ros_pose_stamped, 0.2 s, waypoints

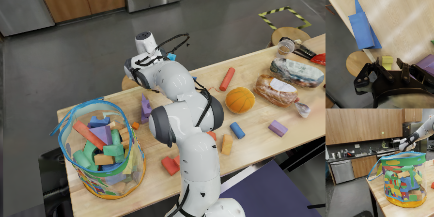R 648 -237 29, -13 -13 -98, -70 71 0, 65. Camera 3 147 1031, 44 -28 -85, -54 -84 0
pose: {position: {x: 0.6479, y: -0.2372, z: 0.0294}, orientation: {x: 0.377, y: -0.922, z: 0.036, w: 0.086}}
gripper: {position: 0.0647}

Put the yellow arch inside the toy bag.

pose: {position: {x: 0.6513, y: -0.2359, z: 0.0303}, orientation: {x: 0.377, y: -0.922, z: 0.034, w: 0.084}}
gripper: {position: 0.0651}
